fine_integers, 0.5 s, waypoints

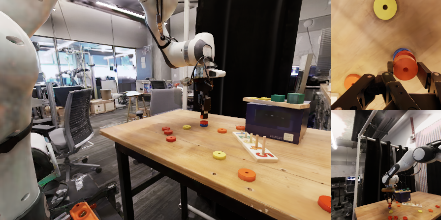R 668 142 53, 2 0 -100, 64 77 1, 36. Camera 65 -305 231, 63 75 -20, 76 -65 -3
66845,14169,5252,10631,29409,91,3593

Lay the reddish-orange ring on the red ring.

67072,14458,3683,10712,29523,-82,2
